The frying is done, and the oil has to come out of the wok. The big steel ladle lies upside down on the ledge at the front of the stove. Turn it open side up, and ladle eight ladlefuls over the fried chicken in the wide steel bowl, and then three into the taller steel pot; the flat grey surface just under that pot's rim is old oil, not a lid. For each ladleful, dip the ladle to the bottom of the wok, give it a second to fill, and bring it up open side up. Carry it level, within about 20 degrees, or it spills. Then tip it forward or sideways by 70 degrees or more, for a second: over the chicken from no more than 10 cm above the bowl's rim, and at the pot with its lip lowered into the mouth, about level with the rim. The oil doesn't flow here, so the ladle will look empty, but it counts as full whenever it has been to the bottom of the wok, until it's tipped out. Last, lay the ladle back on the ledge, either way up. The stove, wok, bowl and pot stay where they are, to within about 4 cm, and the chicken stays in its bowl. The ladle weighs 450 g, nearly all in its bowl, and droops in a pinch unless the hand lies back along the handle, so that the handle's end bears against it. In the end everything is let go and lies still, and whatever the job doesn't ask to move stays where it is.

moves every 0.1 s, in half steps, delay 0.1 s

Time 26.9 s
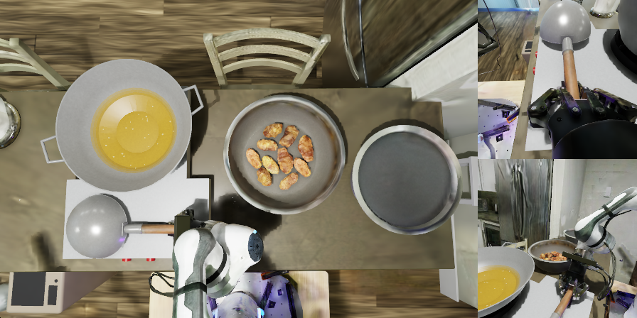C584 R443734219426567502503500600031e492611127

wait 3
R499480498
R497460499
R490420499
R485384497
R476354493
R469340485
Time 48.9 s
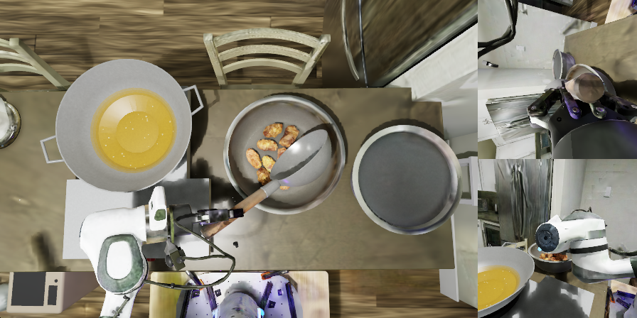C584 R499684236595530509471595490031e445634113

R498504501
R498504501
R498504501
R498502501
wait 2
R497502504495494498490
R496502505491492496490
R497500506486488492490
R498498508484484488490
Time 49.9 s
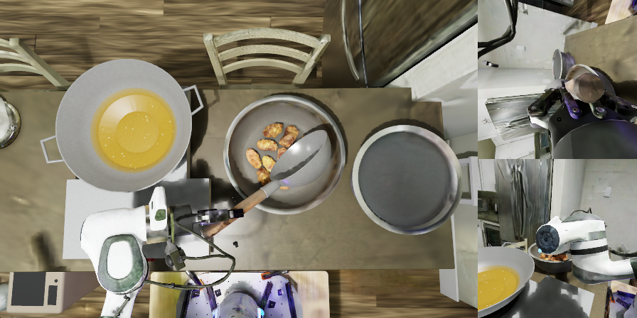C584 R499685236595529510472595488031e445634113

R484488513494484497490
R471482518503484505490
R452462524515484519490
R440446528524482530490
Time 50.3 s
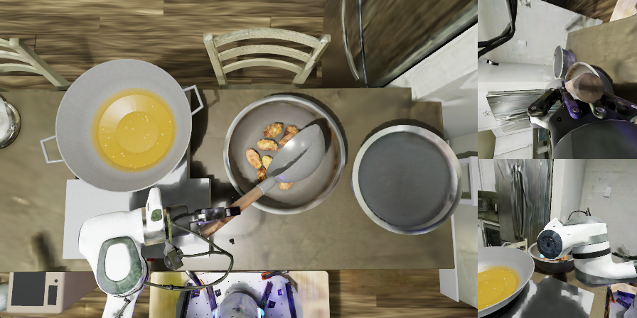C584 R496684238595528516474595487031e446634110

R433426528530482538490
R429416525533482543490
R427416522534482545490
R427424522534480545490
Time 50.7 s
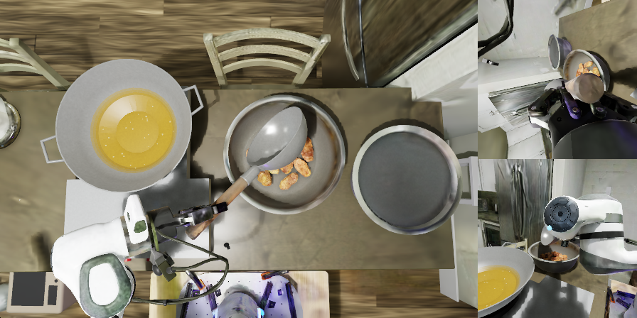C584 R486673241586542530457590499031e451634104

R421442523532480546490
R413460525531482544490
R406476524530482545490
R403484523527482545490
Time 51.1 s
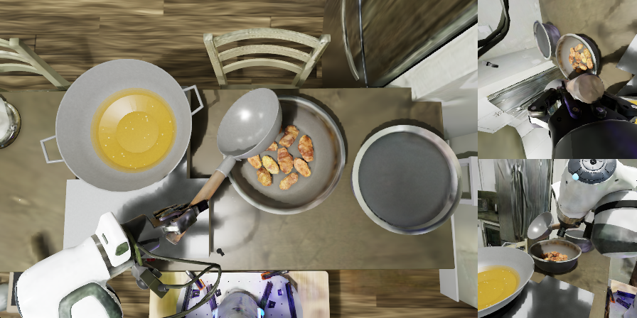C584 R474665244573552545439578508031e456634097

R402492522525482546490
R401496520524484544490
R402506517521484543490
R404516516521484543490
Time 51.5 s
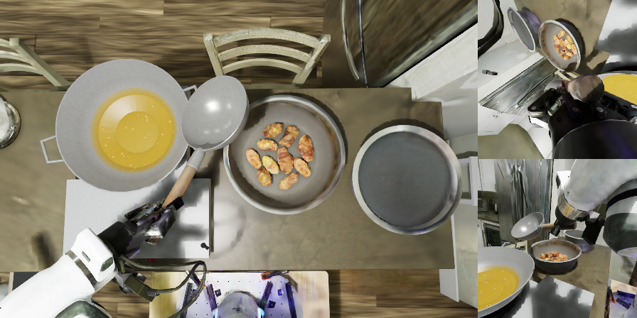C584 R459665245557559557424563512031e460634093

R407526513520484541490
R409536509518486540490
R412540505517486539490
R409540504512488539490
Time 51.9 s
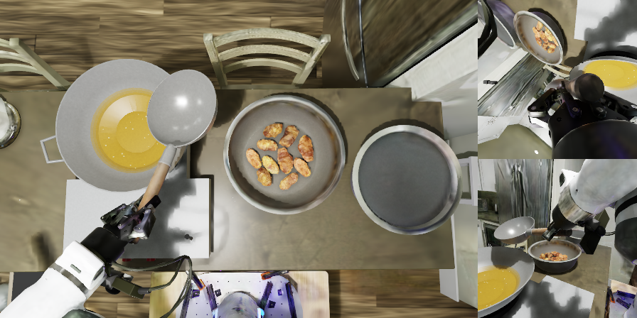C584 R443670246540562567411545511031e463634091

R408536503508488539490
R406534499501488543490
R402534499496488546490
R402546501489488547490
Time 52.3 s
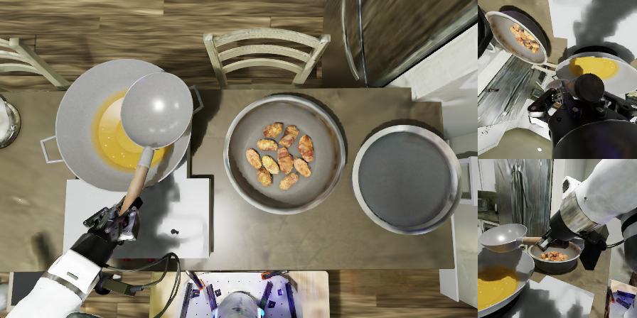C584 R432674244528565570405531509031e465634090

R405554502488488548490
R429546505488490536490
R444552506483488532490e542444555
R454552507480486529490e544442560
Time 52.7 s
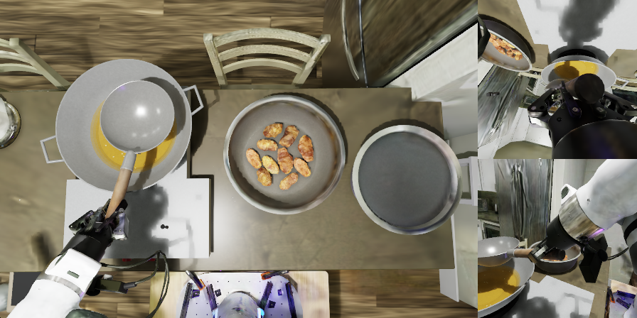C584 R423680243515572568401516504031e469630093

R458552507477484529490
R464544509479486525490
R472538511481486520490
R477532513484486513490
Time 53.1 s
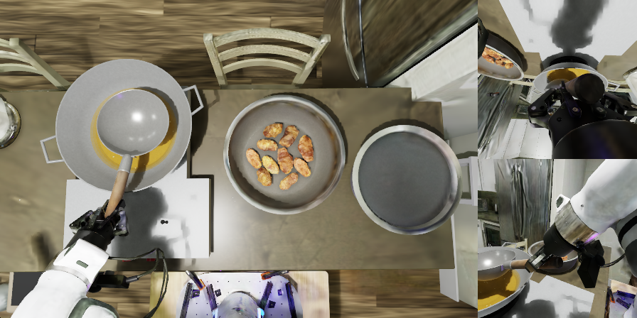C584 R419687242506579561400508500031e473624098

R480528513486486512490
R482524512487488509490
R481522511487488509490
R481520511490488510490
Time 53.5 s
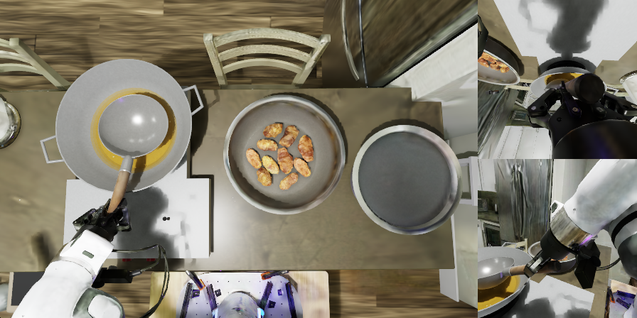C584 R419691243504582557400507497031e474622102

R481516511490490510490
R481514511490490510490
R481510511491492509490
R481504511494492510490
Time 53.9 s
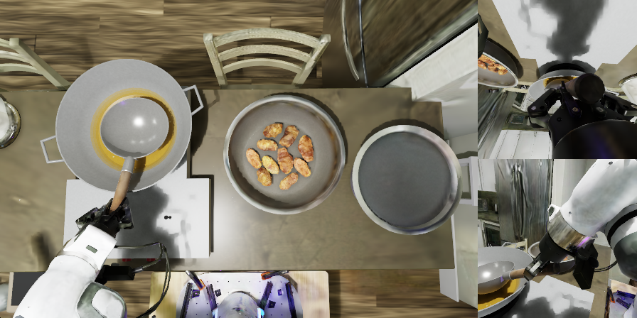C584 R419693243503583555400507496031e474621104

R480502509496492509490
R480502509496492509490
R480502509496492509490
R480502509496492509490
R483502507495494507490
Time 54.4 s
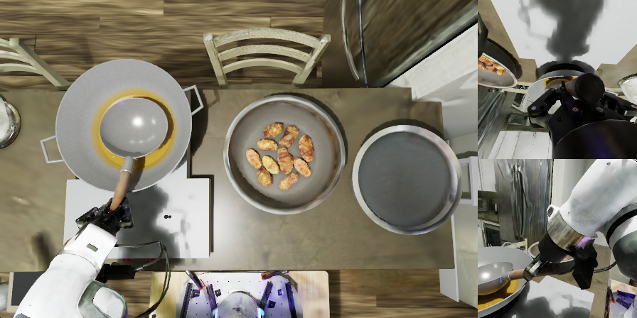C584 R418693243501583555400505494031e475620105

R487502505496496505490
R492504502496498505490
R493504499
R496506497
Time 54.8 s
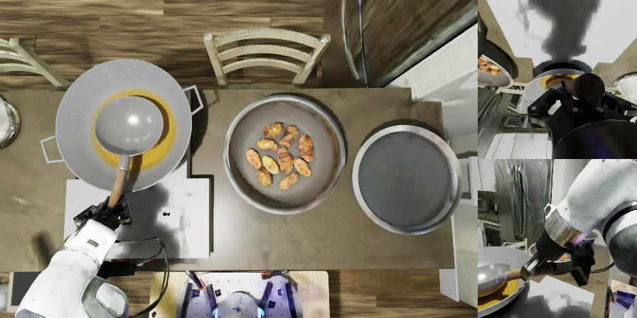C584 R417692245498584554400502492031e476619107

R497506495
R499508494
R499508494
R500508496
R502506495
R503506496
R503506496
R503506496
R503506496
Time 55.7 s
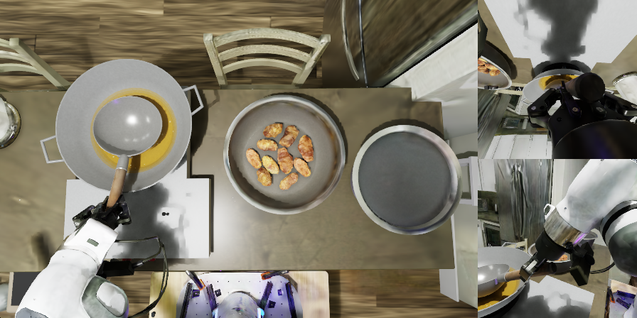C584 R416693244497584554400502492031e476619107

R503506496
R504504498
R504504498
R504502498
R504502500
R504502500
R504502500
R504500500
R504500500
R504476500504504498490
R504450500506508499490
R513408502512518498490
R520368507520530498490
R542354518526536497490
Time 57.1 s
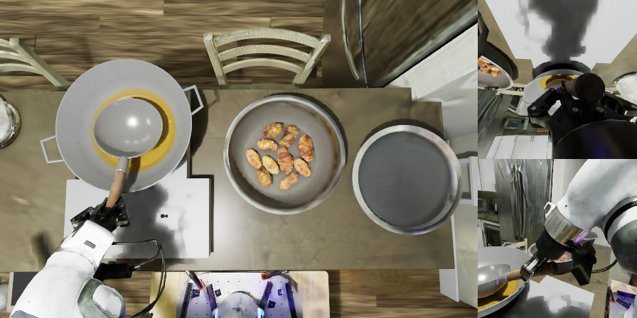C584 R416689243500585553400502497031e475620105

R561350528532536496490
R585370533531536494490
R599390535530538493490
R602408533528536494490
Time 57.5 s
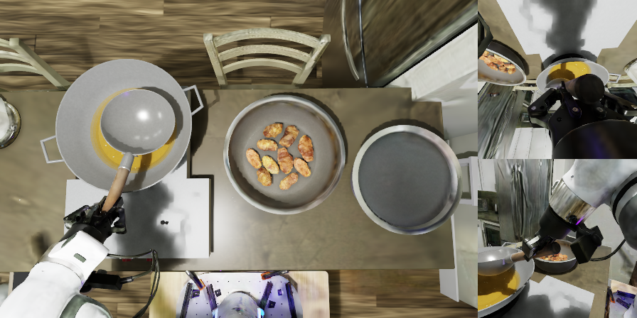C584 R424676245509581558401502512031e472624099

R605418529526536493490
R610424526521534493490
R610428522518532492490
R613440518518532492490
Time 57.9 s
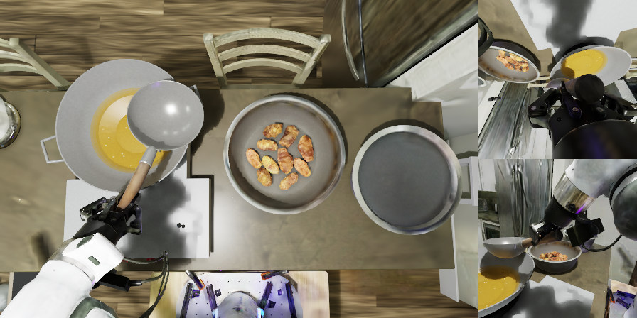C584 R439670249519578560404502527031e468627097

R617454513516534491490
R624468509514536492490
R622480506514536492490
R622492502513538491490
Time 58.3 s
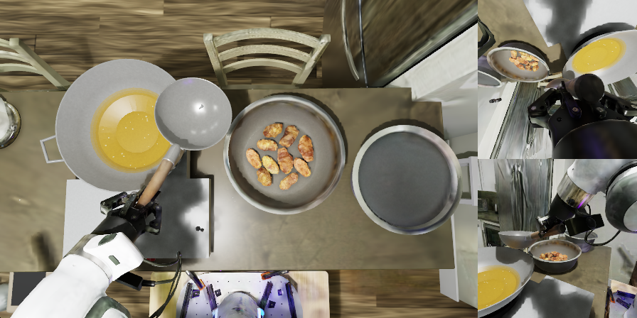C584 R450669249525578558408502538031e466629096

R621502500513538491490
R611512498511534487490
R599514498511532483490
R588514497512528480490
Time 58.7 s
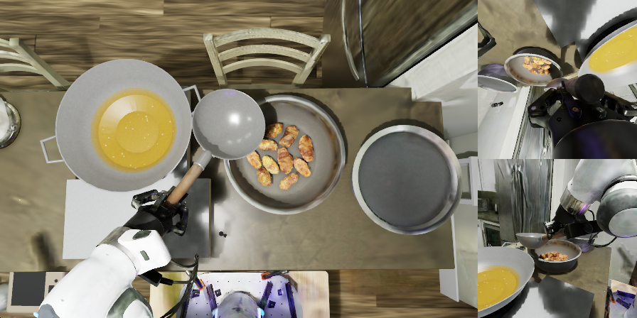C584 R467679248536579550416505554031e462631096

R579520495510524476490
R575526495508522473490
R571528495506518469490
R574518494499512464490
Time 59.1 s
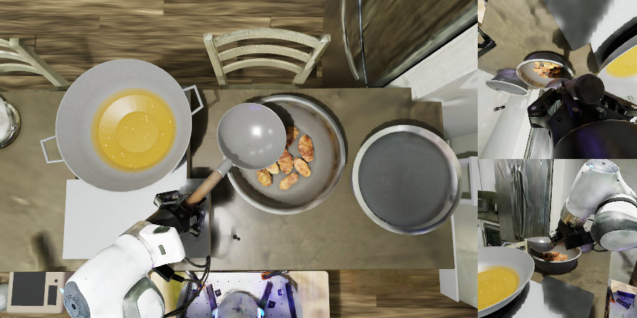C584 R474689245545578543421512560031e459632098

R578508492490506457490
R577488487482500455490
R572472486475494454490
R564460488470488457490
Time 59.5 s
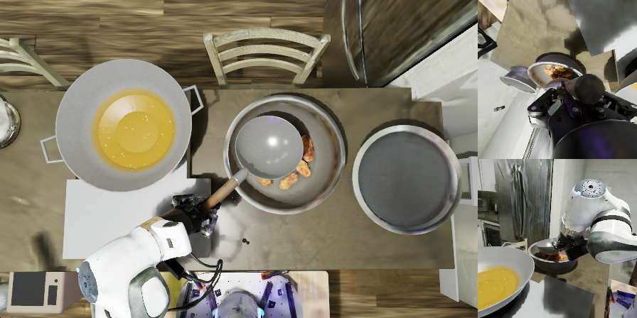C584 R484695241558574533425532558031e456632100

R559454491468486458490
R551450497465484457490
R544446501465484457490
R536444508467484457490
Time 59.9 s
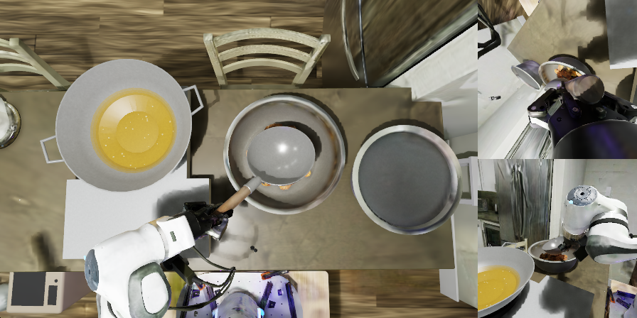C584 R492695236569569522429558540031e455631102

R531442510467484457490
R527442512466484455490
R524440514468484454490
R523440517467484452490
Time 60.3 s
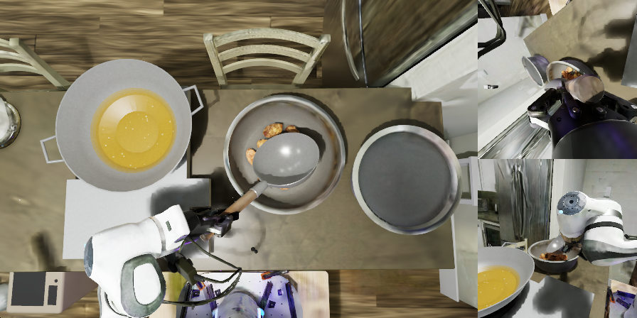C584 R495693235578560515438576520031e454630106

R521440518469484451490
R518442520469484451490
R515442519470484450490e487494535
R513442520470484450490
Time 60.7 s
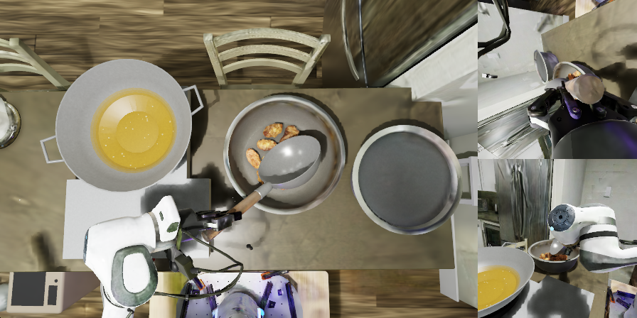C584 R497692234586549512451587501031e453629110

R511442519470484450490
R507444521475488454490
R505444522482490460490
R504446523492492468490
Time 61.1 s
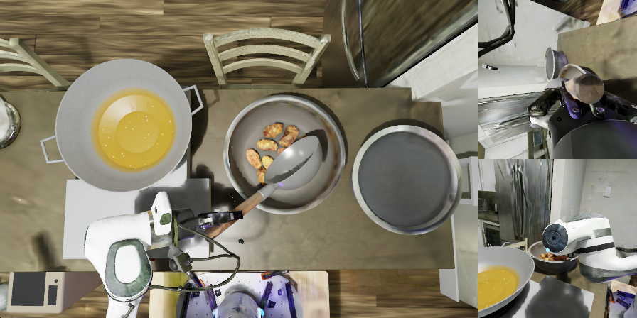C584 R499691234593535512467593482031e452628113

R503446521499494478490
R502446520504498482490
R502448520507498484490
R502448520507498484490
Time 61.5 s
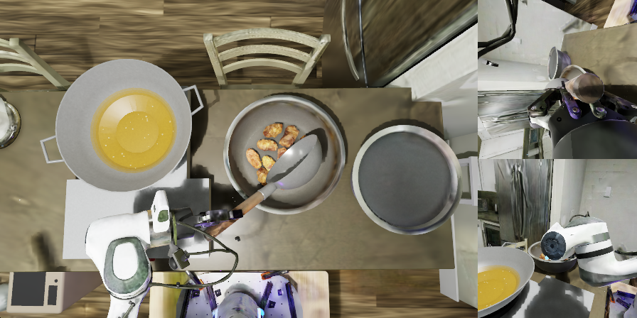C584 R499690234594532512471593478031e451628114

R502448520507498484490
R500456516508500486490
R500470512507500492490
R500484504506500494490
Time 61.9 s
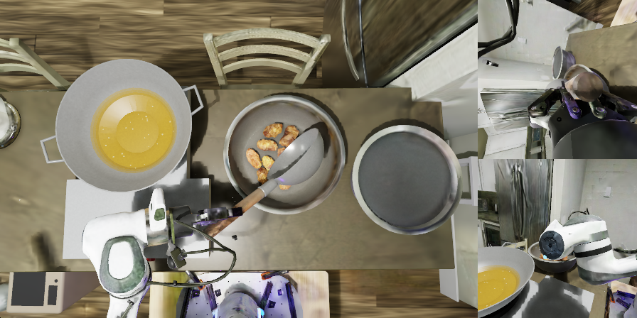C584 R499685237595527513476595480031e451628114

R501494502
hold
hold
hold
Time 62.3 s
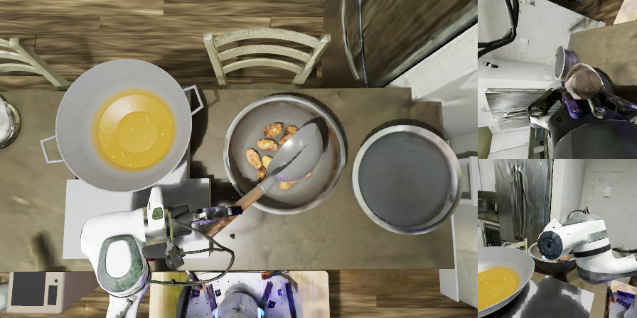C584 R499684237596526514477595481031e451628115

R503500496
R503500496
R503500496
R490494503506500506490
R475486509510498510490
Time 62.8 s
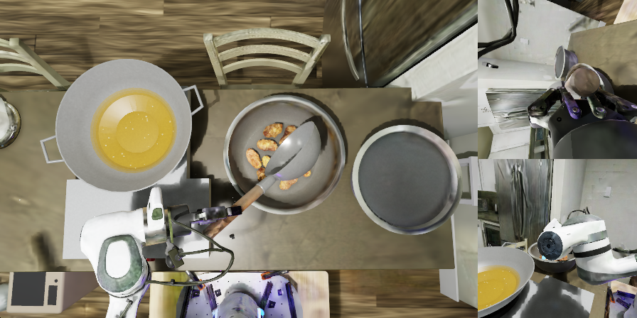C584 R498684237596525514477596482031e451629114

R455470518519496522490
R436456524526494531490
R424436524531490540490
R419422524534486545490
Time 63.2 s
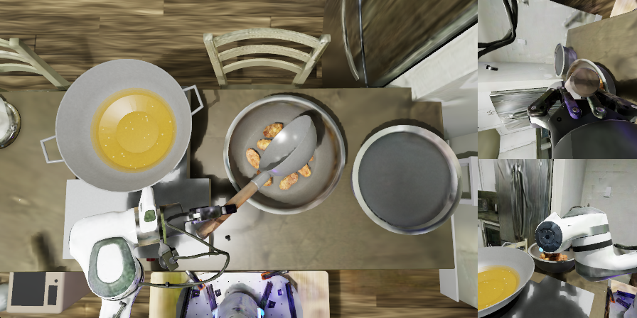C584 R492678240593532518469595492031e452629112

R419424522534482550490
R419432524534478550490
R411452526532478551490
R406470529532478551490
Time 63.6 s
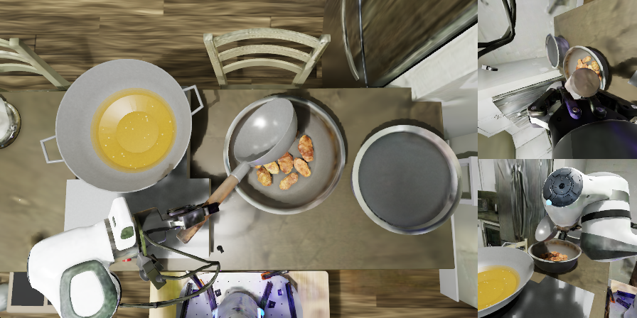C584 R481666242583546531450587505031e456629105

R399484528530478550490
R397492529529478548490
R395500526526478547490
R393506525526478547490
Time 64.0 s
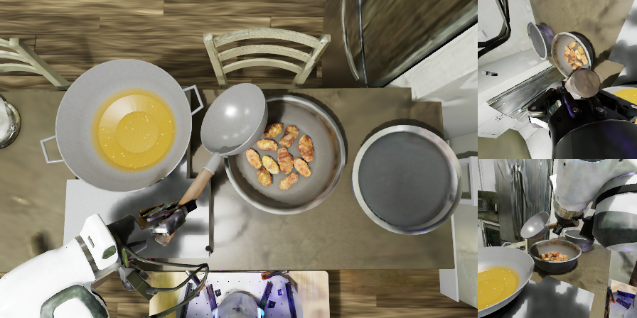C584 R465664244568557547431571513031e460630099

R392514520523478547490
R395524517523480547490
R400534514521480546490
R403540510520482544490
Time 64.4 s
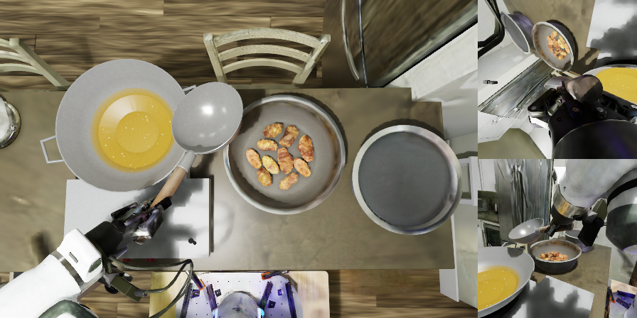C584 R450667245552563558418555514030e463630096

R406542508519482542490
R404540505514484542490
R401536502510484543490
R397534500503484546490
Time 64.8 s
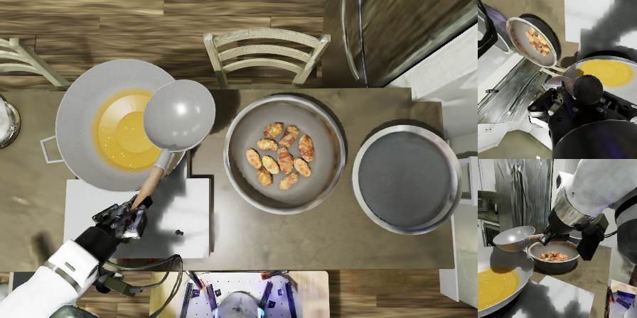C584 R438672245538567564409540512030e466630094

R394534499497484549490
R395546500493484550490
R398556501489484551490
R411570503480482550490
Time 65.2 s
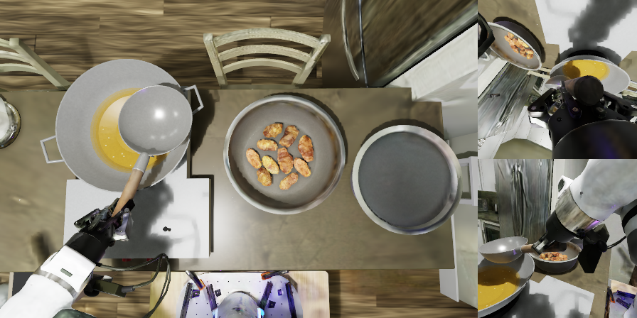C584 R427677243524572565403524508030e469628095

R422582504471478548490
R443582508467478536490
R458578514467478527490
R466560517474482519490
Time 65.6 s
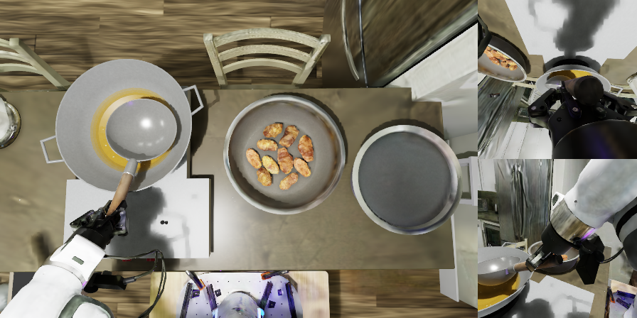C584 R421688242510583556401512500030e473623101

R468540517482484517490
R469532510485488515490
R471530505487490514490
R471528502489490513490
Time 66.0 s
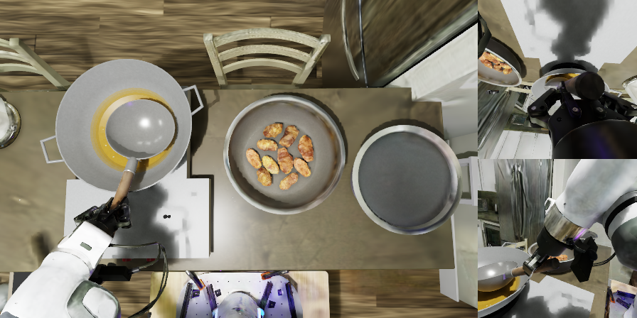C584 R420690244507585553401510497030e475620106

R471526502489490513490
R471526502489490513490
R471526502489490513490
R473526501491492512490
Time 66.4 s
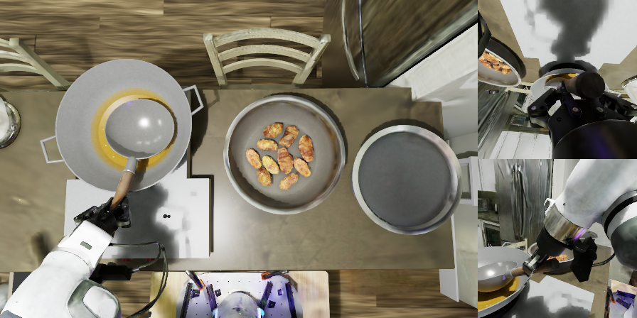C584 R419690244504585552400508495030e476619108

R479524500491494509490
R486520499492496507490
R492514498
R499506498
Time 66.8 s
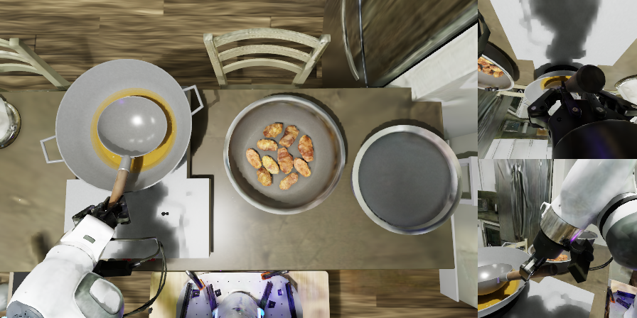C584 R416693244500587549400504493031e477617110

hold
R504470498506504499490
R504444498508508498490
R513402502515520499490
